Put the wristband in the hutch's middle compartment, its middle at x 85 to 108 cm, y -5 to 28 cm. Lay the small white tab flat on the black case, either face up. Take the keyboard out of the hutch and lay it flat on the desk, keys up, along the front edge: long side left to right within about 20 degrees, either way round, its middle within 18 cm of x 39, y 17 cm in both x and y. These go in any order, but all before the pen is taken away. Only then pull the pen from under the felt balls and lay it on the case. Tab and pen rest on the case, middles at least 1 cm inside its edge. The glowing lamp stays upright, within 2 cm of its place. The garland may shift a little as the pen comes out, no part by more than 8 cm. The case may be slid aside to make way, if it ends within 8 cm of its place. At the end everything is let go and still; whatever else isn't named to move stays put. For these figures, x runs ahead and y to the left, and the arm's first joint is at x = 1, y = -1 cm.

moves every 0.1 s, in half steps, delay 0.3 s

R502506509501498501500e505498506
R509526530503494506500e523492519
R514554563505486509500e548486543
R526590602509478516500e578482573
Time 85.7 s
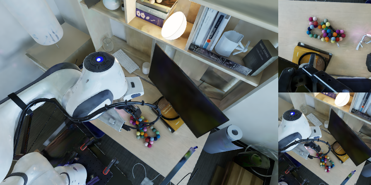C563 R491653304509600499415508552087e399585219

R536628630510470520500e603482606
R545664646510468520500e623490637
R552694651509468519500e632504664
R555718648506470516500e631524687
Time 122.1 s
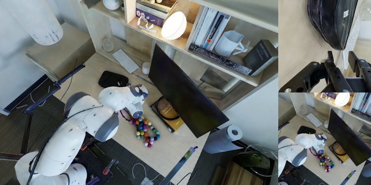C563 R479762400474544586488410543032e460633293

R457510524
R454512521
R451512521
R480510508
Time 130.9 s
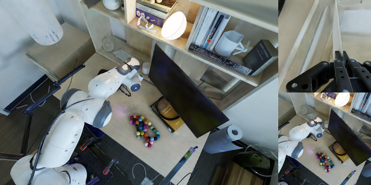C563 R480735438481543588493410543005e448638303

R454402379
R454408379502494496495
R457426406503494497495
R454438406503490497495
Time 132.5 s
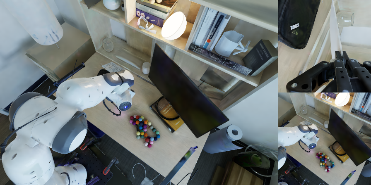C563 R465720393475547584489412546005e440600276

R456464408506482495495
R450466399506480495495
R458468416506484495495
R458466413506484495495
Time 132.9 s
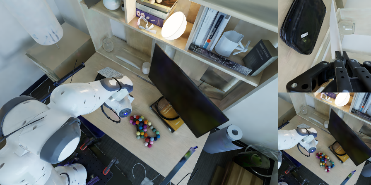C563 R460720380469548582486412546005e438595270

R457466409506482495495
R453468399506480495495
R461468416506484495495
R461470413506484495495
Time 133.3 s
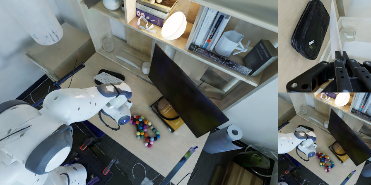C563 R456720369465548580484412546005e435592265

R458474411506482495495
R455476400506480497495
R462476421507484496495
R464490422507486496495
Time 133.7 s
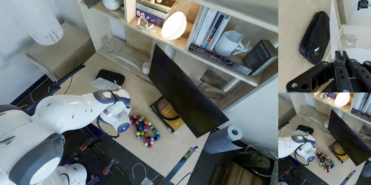C563 R452720358460549578481413545005e432589261

R462506423507486496495
R459520418507486496495
R467512435507488496495
R474528448506490497495
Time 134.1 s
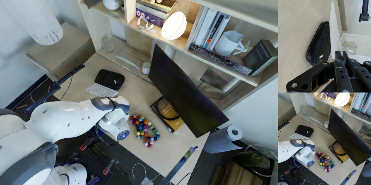C563 R448722349457549576479413544005e431588258

R478544461506490497495
R477564464507490499495
R483554472507492499495
R487562477508494500495
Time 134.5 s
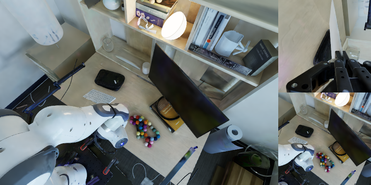C563 R445728340456550574477413544005e433589258

R494566484510496499495
R499566490510498499495
R505580490509498498495
R508590488507498496495
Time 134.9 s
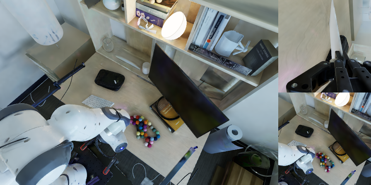C563 R442738335453550573477413544005e441594263

R508576488503498494494
R508580488500496494493
R508576488500496494493
R508574488502496493492
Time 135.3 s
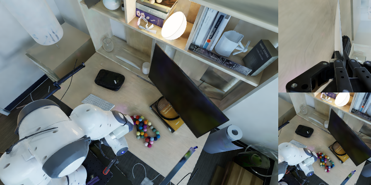C563 R443747334453546575478411541007e449600269

R505558490502496493491
R503554489500496492491
R503548489499496493490
R505544490499496493490
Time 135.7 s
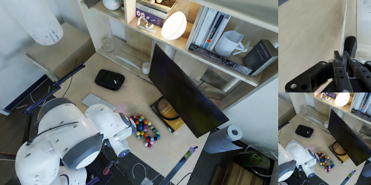C563 R444755333453546575479411541010e455607273

R505540490499496493490
R502534490500498492490
R503532489500498492490
R503532489500498492490
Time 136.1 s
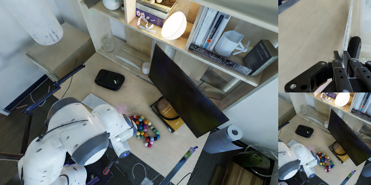C563 R444760332453546575479411541011e459611275

R503534489499496493490
R503532489499496493490
R503528489499496493490
R503522489500496492490
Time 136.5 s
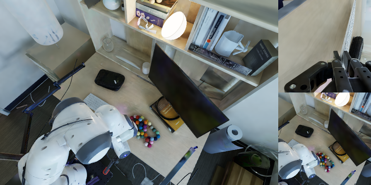C563 R444762332453546575478411541012e460614276

R502518490500496492490
R502514490500498492490
R502514490499498493490
R502514490499498493490
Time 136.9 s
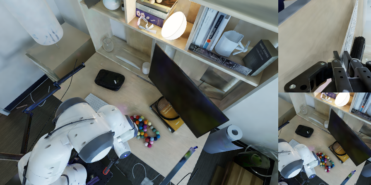C563 R445764332453546575478411541013e461615277

R502512490500498494490
R502510490
R502508493
R500506494
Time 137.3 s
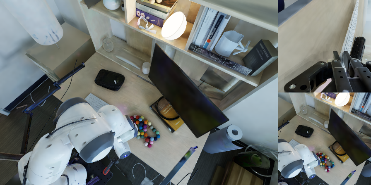C563 R445765331453546575477411540013e462616277

hold
hold
hold
hold
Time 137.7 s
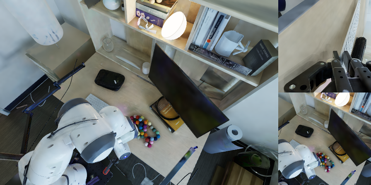C563 R445766330454547575476412540013e463616277

hold
hold
hold
R499496501499500501514
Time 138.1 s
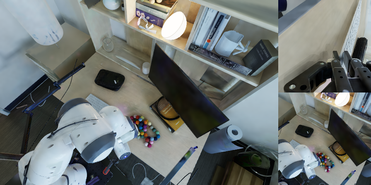C563 R445766330454547575475412540014e463616277

R499494501499500501514
R499494501499500501514
R495482510503500503506
R504478499
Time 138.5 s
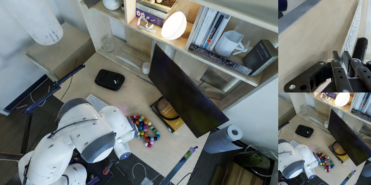C563 R445767329454550574474413542022e463616277

R512472486
R519466474
R527458461
R534426463500492494500
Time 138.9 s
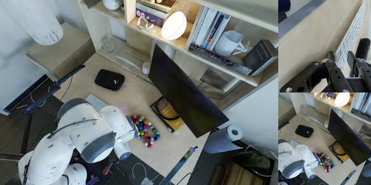C563 R445767329454550574474413542028e463616276

R535394470499484487500
R533370483494476479500
R530358491490472471500
R524370494487470468500
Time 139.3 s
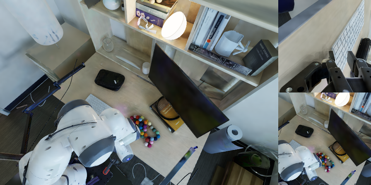C563 R452762323453553570466415541028e459609272

R517388492486468467500
R512414486486468467500
R512434481487468468500
R514452479487468468500
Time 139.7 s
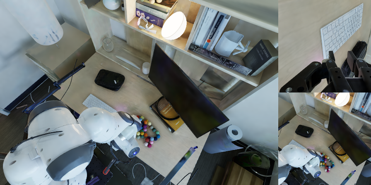C563 R460747323454566559444427539028e447597265

R517464477486468470500
R518472478486468470500
R518476478486468470500
R519482480486466470500
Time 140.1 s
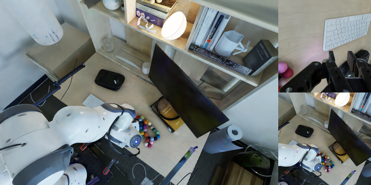C563 R465742321458577547427440533028e438591260

R519484480486466470500
R519488480484468468500
R519488480484468468500
R518490478484468468500
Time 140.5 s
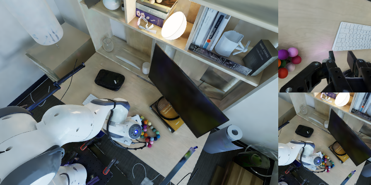C563 R472741319468589533411460521028e434589259

R518490475486468470500
R519492474486468470500
R521496473484468468500
R522500474484468468500
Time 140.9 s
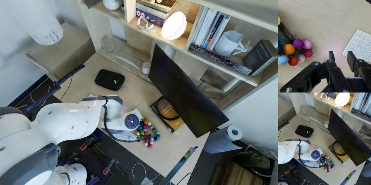C563 R478741317480595523403478508028e432589259

R524502475484470468500
R528512477484470468500
R533522477484470468500
R532536481487476474500
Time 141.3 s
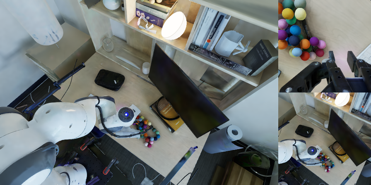C563 R484741315496599514400497491028e431589259

R525544485489484483500
R519546488491490490500
R517542489492494494500
R517536492492496497500
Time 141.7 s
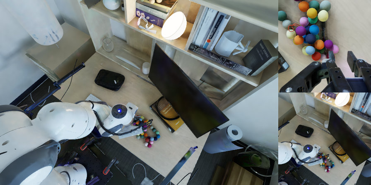C563 R491743314511599509404513475028e433590262

R517530495492498497500
R516528496492498497500
R513526496494498497500
R513526496494498497500
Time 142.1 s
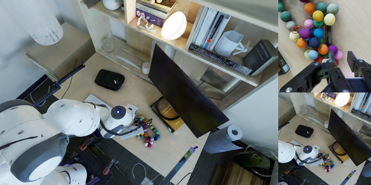C563 R494747314514599508405516472028e435593267

R510524493494498497500
R507520493494500500500
R503516492
R503512492
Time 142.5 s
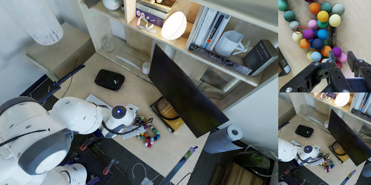C563 R495749315517598508406518470028e437594269

R500510492
R499510490
R499510490
R499508490
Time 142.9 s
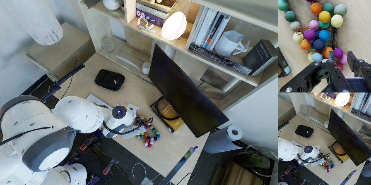C563 R496750315517598507406518470028e437595271

R497506494
R497502497
hold
hold
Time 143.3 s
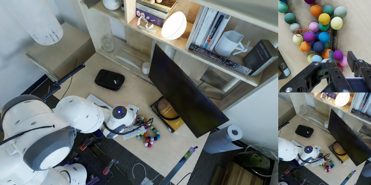C563 R496751314517598506406518470028e437596271

hold
hold
hold
hold
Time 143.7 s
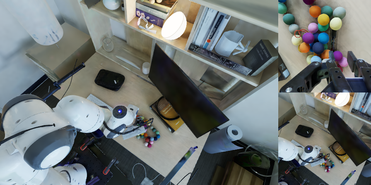C563 R496751314516599505406517470028e437596271

hold
R501516501500498500492
R504534504500498500492
R510558507500498500494
R515574511
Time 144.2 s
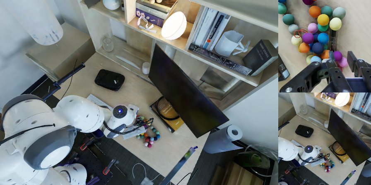C563 R496751314516599505406517470026e438596272

R518576511
R519572512
R519560512
R518548513
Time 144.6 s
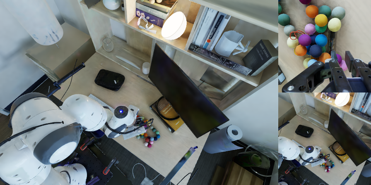C563 R496758314515599504406515470020e441600276

R516536512
R515530511
R512526510
R511524509
